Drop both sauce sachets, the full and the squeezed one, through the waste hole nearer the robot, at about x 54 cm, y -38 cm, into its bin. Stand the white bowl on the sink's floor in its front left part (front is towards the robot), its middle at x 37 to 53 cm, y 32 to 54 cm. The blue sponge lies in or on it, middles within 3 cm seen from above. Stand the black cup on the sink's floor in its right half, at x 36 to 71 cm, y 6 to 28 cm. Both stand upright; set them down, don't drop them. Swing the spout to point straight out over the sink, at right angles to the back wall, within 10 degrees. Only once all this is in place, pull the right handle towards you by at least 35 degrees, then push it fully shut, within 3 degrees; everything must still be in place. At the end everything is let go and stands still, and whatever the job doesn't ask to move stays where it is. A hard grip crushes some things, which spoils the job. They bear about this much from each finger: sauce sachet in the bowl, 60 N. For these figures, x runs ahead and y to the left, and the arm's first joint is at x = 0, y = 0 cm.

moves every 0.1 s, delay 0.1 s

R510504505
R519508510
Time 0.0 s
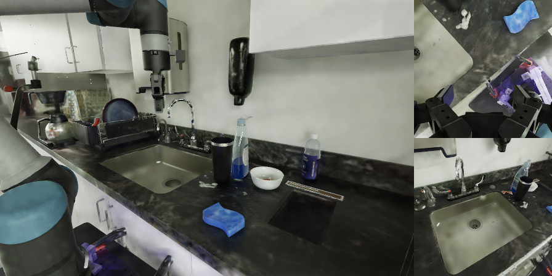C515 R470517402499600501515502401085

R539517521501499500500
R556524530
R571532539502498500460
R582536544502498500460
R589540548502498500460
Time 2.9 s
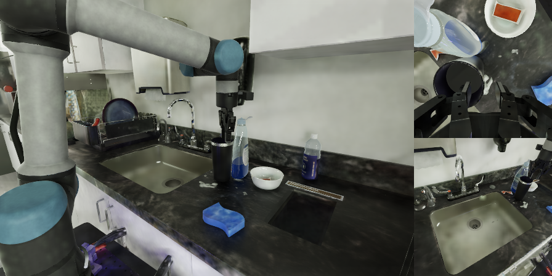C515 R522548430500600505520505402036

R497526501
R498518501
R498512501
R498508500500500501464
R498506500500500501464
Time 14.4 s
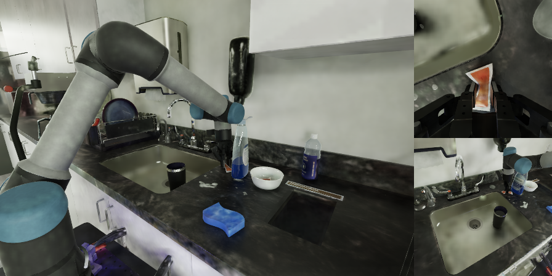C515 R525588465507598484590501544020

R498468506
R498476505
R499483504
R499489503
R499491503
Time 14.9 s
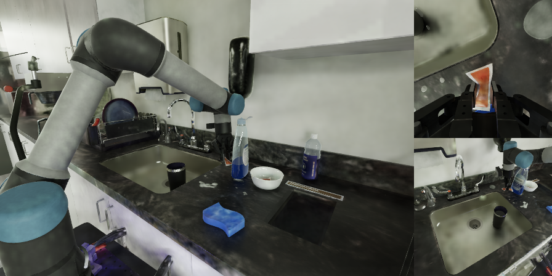C515 R525581466507598484590501544020

R499493502
R499496502
R500498501
hold
hold
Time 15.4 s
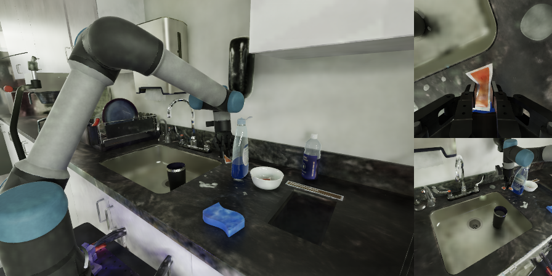C515 R525578467508599485590500544020

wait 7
R497492497500498501490
R494481495500497501490
R479477480500488502490
R466474466500480504490
R458481442500468506490
R454489423500459507490
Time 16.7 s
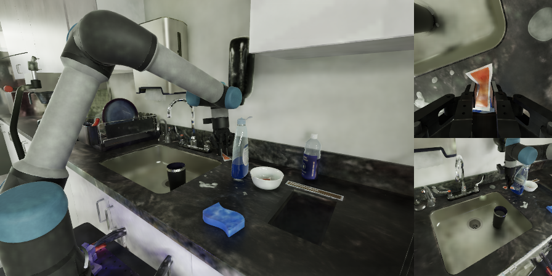C515 R521574463507599485586501552019

R470495406501453508490
R487499395501450508490
R511500392502449508490
R530500392502450507490
R549500397502451507490
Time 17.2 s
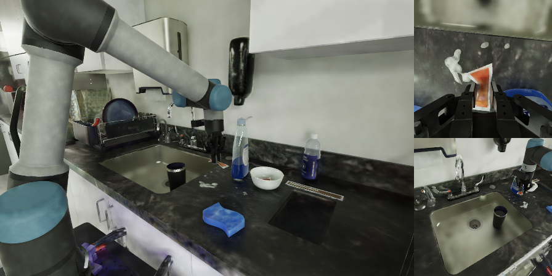C515 R514572436505599489552507585019

R562500402502451506490
R573502409503451506490
R581503414503451505490
R587505420503451505490
R593507425503451504490
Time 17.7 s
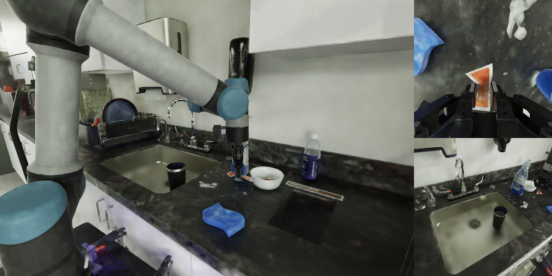C515 R533573407503600494503506600019

R597512430503451504490
R599517433504451503490
R591525442503455503490
R583532449503459503490
R561536463502470502490
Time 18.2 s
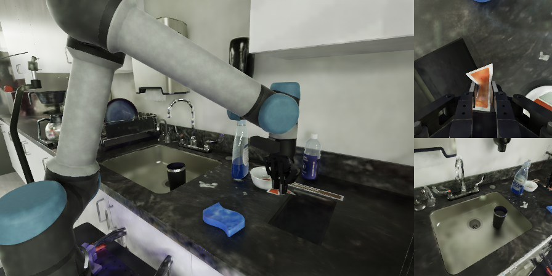C515 R561577387501600498454502589019

R541538476502480501490
R524530486501489501536
R513521493501494500536
R507513496500497500536
R504507498500499500536
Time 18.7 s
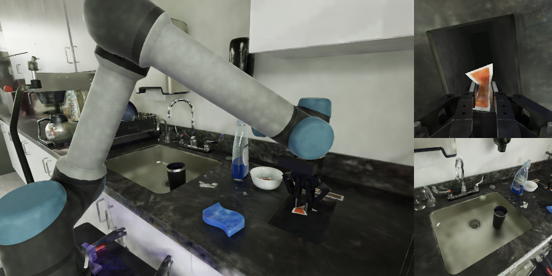C515 R573586379500600500436500577023

R502503499500500500529
R501501499500500500514
hold
hold
hold
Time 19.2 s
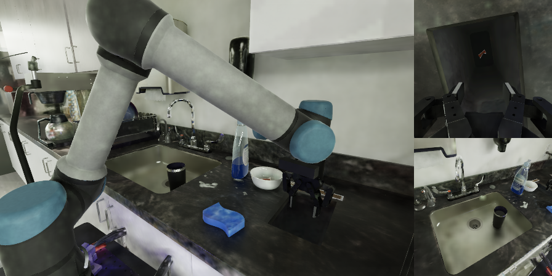C515 R574588379500600500435500576056

hold
hold
R500490501
R499480503500499500500
R495467514500492500500
R492456526500485501500
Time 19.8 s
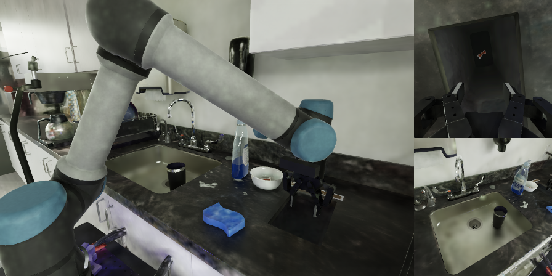C515 R574586379500600500435500576056

R485453548500474501490
R479454566501465501490
R474460581501458501490
R470465591501454502490
R470476592501455502500
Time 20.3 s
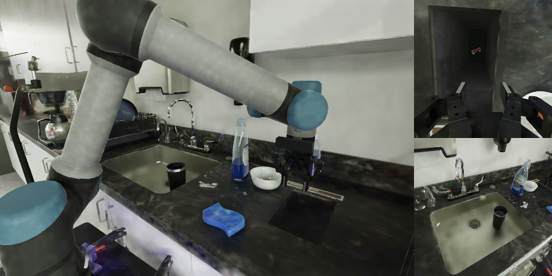C515 R571575390499600500420499560048

R470485591501456502500
R474493576501463501500
R479500563501470501500
R485502543501480501500
R490502527501488501500
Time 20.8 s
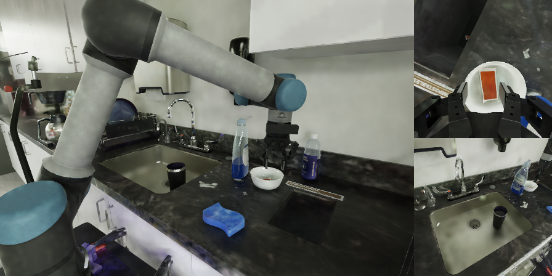C515 R563570417497600500402497518046

R494501515500493501500
R496501508500497500500
R497500504
R497500503
R498500502
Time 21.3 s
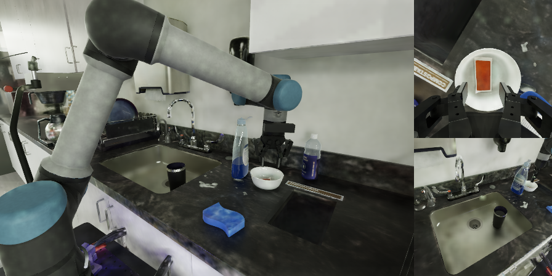C515 R562570422497600500401497510046

R498500501
hold
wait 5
R500509499
R500519499
R500533499
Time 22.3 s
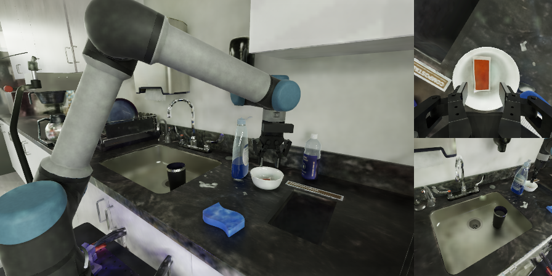C515 R561571423497600500401497510046

R499544499
R499546499
R499545498
R499538499
R499532499
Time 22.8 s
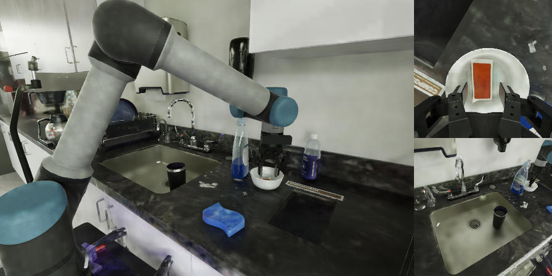C515 R561581423498600500400498510046

R500523499
R500516499
R500511499
R500507499
R500505499500501501493
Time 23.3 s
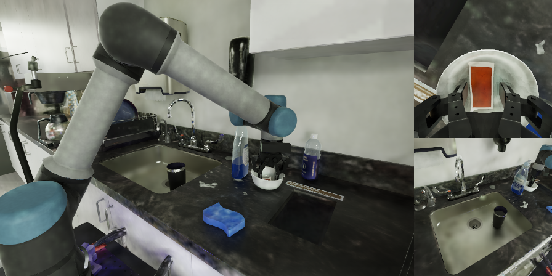C515 R561587423498600500400498510046

R500504499500500501493
R500503499500500501487
R500502499500500501487
R499501500500500501487
R499500500500500501489
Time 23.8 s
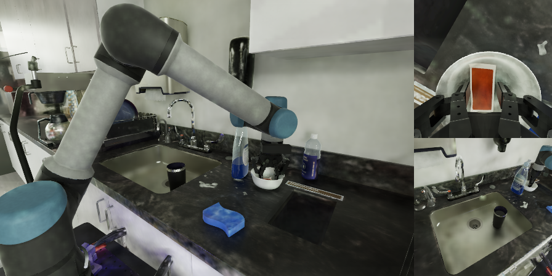C515 R561588422497600500401497510039

R498501500500500501487
R498502500500500501488
R498502500500500501488
R498502500500500501488
R498493500
R498485500
R498471500
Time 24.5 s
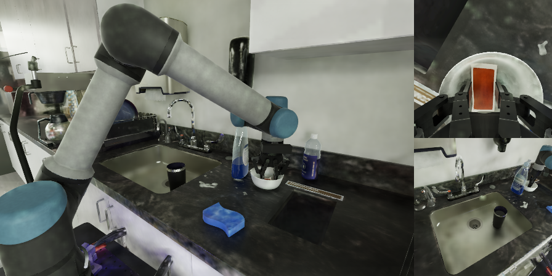C515 R561587422497600500401497510032

R499457500
R500453501
R500454501
R501464501
R501474501
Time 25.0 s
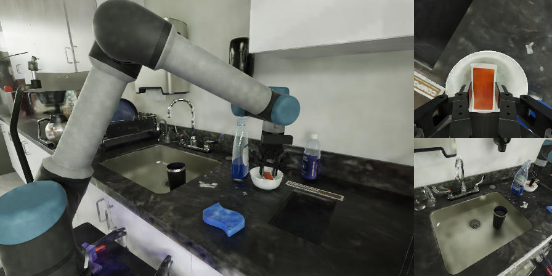C515 R560579422495600500401495510032

R501482501
R501487501
R501489501
R501491501
R501494501
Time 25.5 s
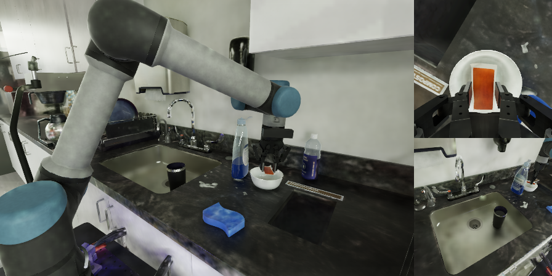C515 R560574422496600500401496510032

R500497501
hold
hold
R500502500
R500502500
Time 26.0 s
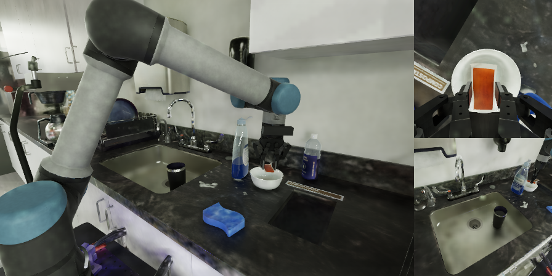C515 R561573422497600500401496510032

R500502500
R500502500
R500502500
R500502500
R500502500
R500493499
R500483497
R504479487
R507477477
R514484458500501498490
R520492441
R525499424500502497490
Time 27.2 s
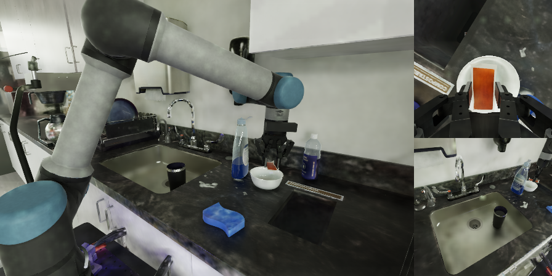C515 R561569419496600500401496510032

R528504412500502497490
R528517408499502497490
R528528407499502498490
R523543420
R519554434
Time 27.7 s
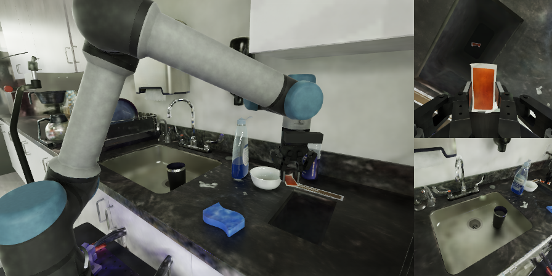C515 R570572393499600500401499512032

R512554454
R507550471
R503536483500501499523
R501524491500500499523
R500514495500500500523
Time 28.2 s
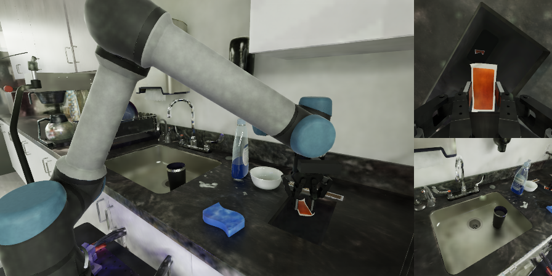C515 R574586380500600500401500512032

R499508497500500500523
R499505498500500500516
R499503498
R499502498
hold
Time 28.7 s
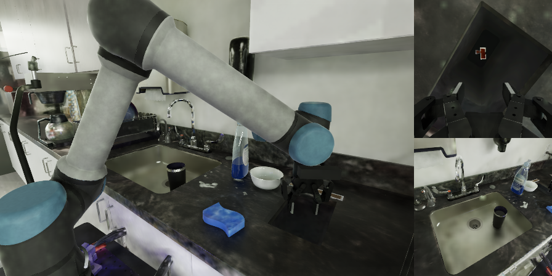C515 R574589379500600500401500512055

hold
hold
hold
hold
hold
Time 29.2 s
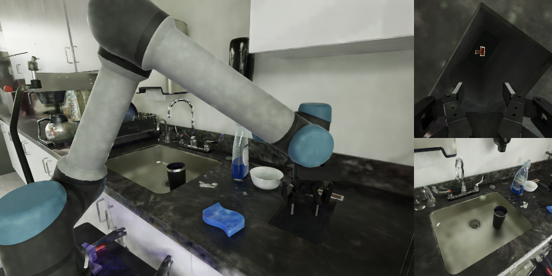C515 R574589379500600500401500512055

R501486503
R501474505500500501500
R502463521501501504500
R504455537501501508500
R505453564502501513480
R506454585502502517480
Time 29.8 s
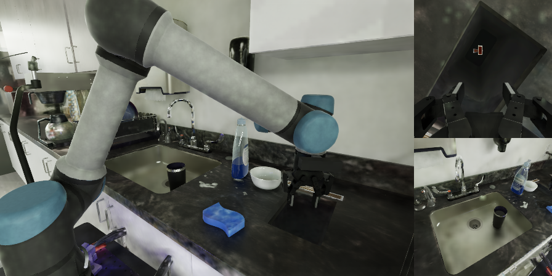C515 R574584381498600500401498513055

R506458598502502518480
R504462604502502519490
R503469592502501516492
R501476578502501513500
R500484554501501509500
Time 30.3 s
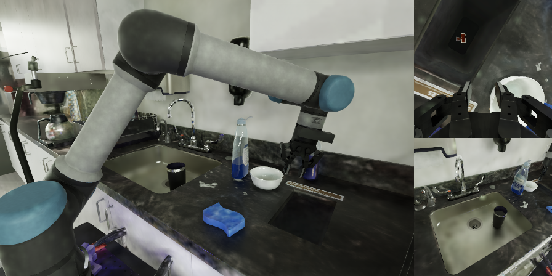C515 R576571409479598503403479514035

R499490534501500506500
R499495519500500503500
R499497510
R500498506
R500499504
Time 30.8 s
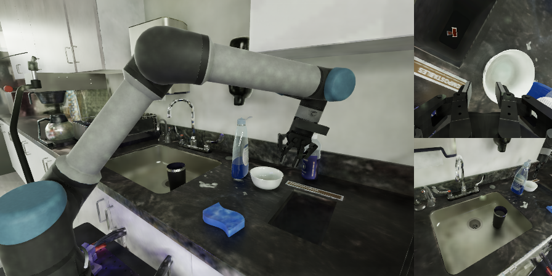C515 R576568419473596504405473515035

R500499503
hold
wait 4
R497509499
R495517500
R492527500
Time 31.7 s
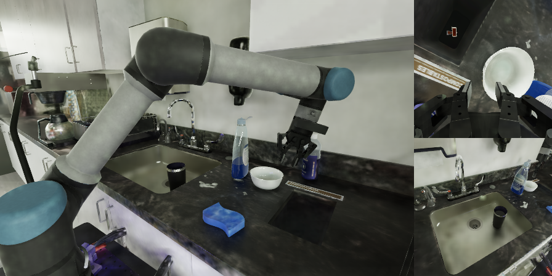C515 R576568420473596504405472515035

R490533501
R489533501
R489532502
R491525502
R493520501
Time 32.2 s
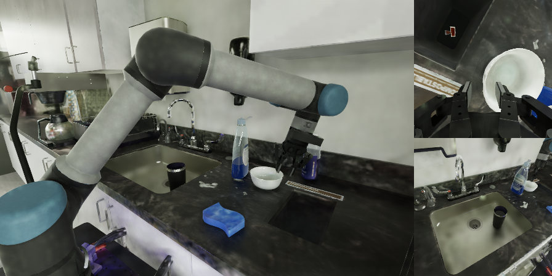C515 R574577421472596504405472515035

R495512501
R497507500
R498504500500500500464
R498502500500500500464
R499501500500500500464
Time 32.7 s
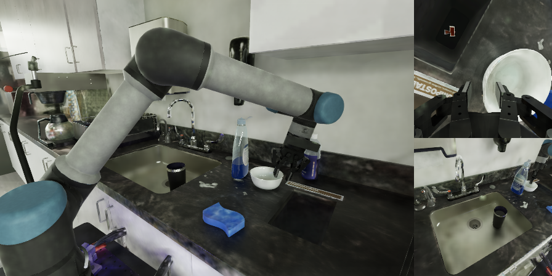C515 R572582421473596504405472515035

hold
R499500500500500500476
R500499500500500500491
R500490500500500500494
R500480500500500500494
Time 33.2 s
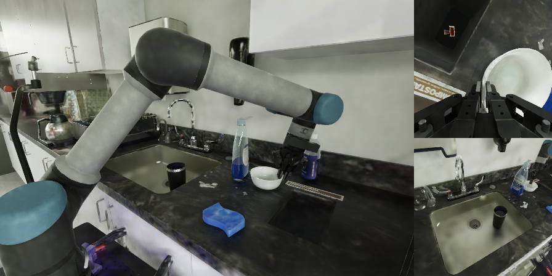C515 R572582421473596504405472515005

R500473500500500500494
R501467500
R501472500
R501479500
R501486500
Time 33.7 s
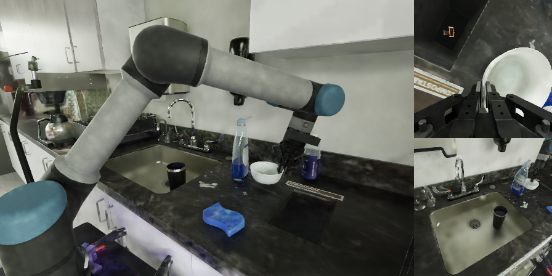C515 R572576421472596503405472515005

R501491501
R501494501
R501497501
hold
hold
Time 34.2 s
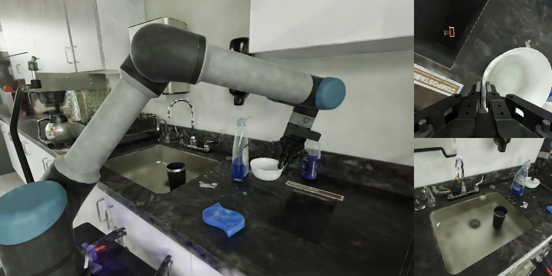C515 R572573421473596504405472515005

hold
R500502500
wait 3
R500502499
R499502499
hold
R497492497
R495483494
R479478483
R465476472
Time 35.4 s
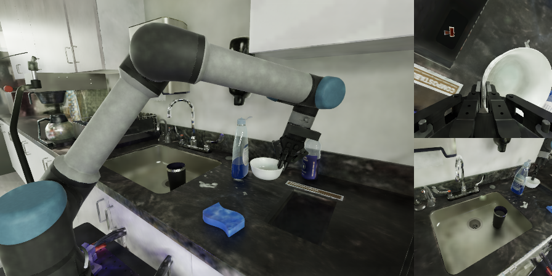C515 R571572421473596504405472515005

R442482463
R424488457
R408494462
R398498469
R392499483
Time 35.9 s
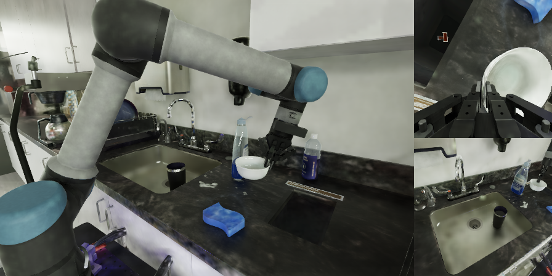C515 R554567411472596504405472514005

R389499495
R389499509
R389499520
R391500530
R392501537
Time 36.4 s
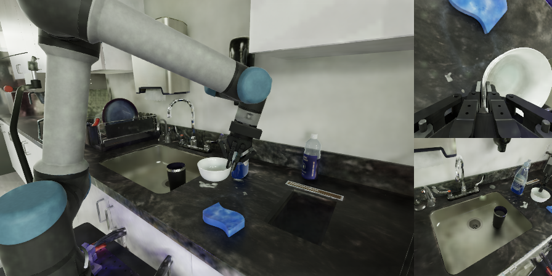C515 R524567410472596504405472515005

R395503544
R397506549
R400509555
R403512558
R406516562
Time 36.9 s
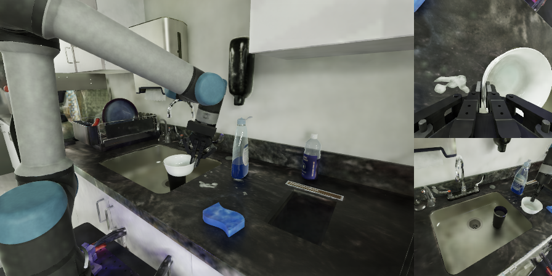C515 R490569425472596503405472515005

R408520565
R411525567
R414529570
R417534571
R420538573
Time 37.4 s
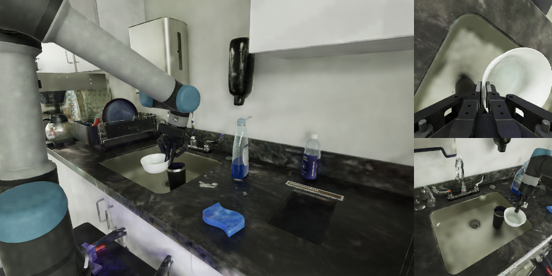C515 R463575445473596504405473515005

R423543574
R425546575
R428550576
R430553576
R435557575
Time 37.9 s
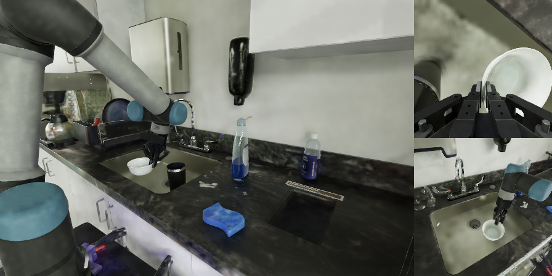C515 R440588467473596503405472515005

R438561573
R449561561
R459559550
R473553534
R484546521
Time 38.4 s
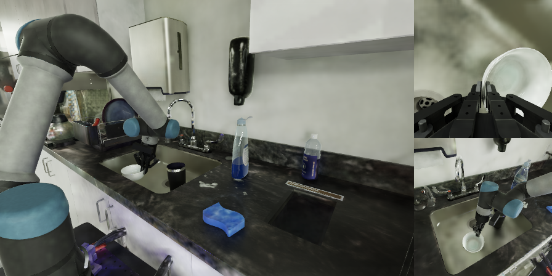C515 R424604485473596503405472515005

R492537512
R496529507
R498520504501500500530
R499513503501500500530
R500507502501500500530
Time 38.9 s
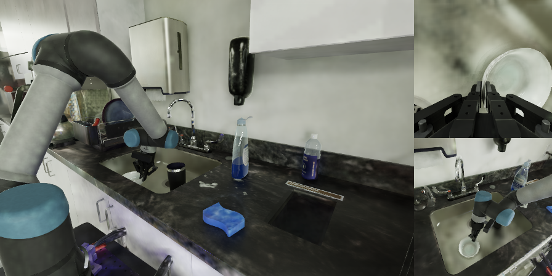C515 R420616490473596504405472515005

R500504501500500500530
R500503501500500500520
R500502500500500500506
hold
hold
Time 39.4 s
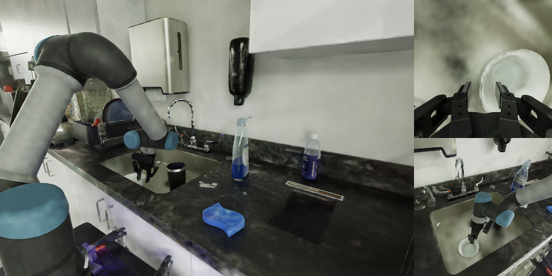C515 R420617490473596504405472514035

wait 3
R503488500
R506476499
R513460492498504500500
R520446486498508499500
R530441465494521498500
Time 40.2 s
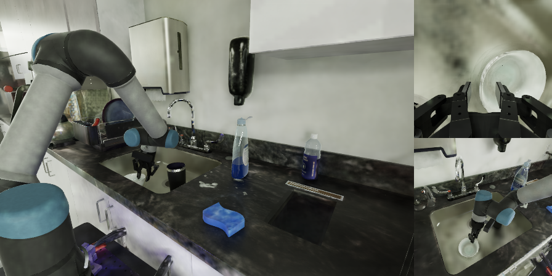C515 R421614490473596504405472515036

R538441445491533496500
R546447425489544495500
R551453412487551494500
R557459405487553494500
R560464402488553494500
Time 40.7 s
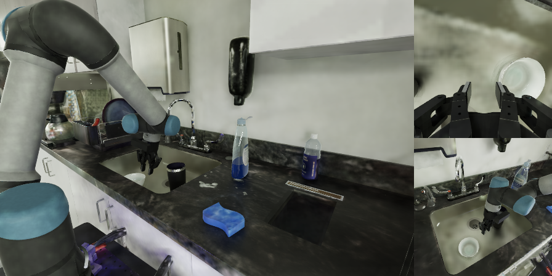C515 R431599476476597503413477544036

R564467402489551494540
R567470402490549495540
R571472404491547495540
R573474405492546495540
R576476406493544495537
